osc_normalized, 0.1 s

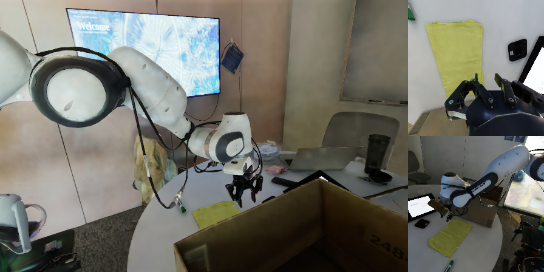R 763 145 110, 13 -2 -99, 98 -17 13, 53. Camera 367 -367 585, 40 86 -31, 90 -43 -5

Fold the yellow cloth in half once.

[-0.013, 0.003, 0.109, 0.002, -0.001, -0.005, -1.00]
